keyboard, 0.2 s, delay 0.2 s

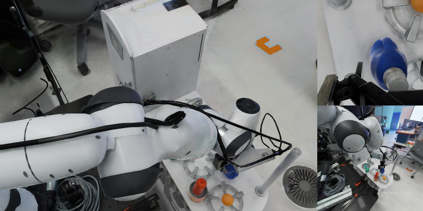R 267 1059 410, 4 99 -14, -93 -2 -38, 83. Camera 1133, 0 84 54, 100 0 0

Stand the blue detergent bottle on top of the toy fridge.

> x55
